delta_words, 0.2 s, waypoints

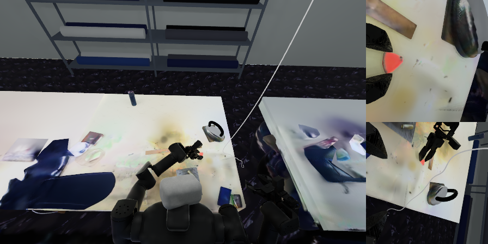R 444 927 330, -29 57 77, 93 -3 38, 92. L 177 1175 611, 59 74 33, 48 0 -87, 40. Camera 1185, 2 77 64, 100 -2 0

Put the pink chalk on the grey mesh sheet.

L left 2 down 2 near 1 tipaway 0 close 40
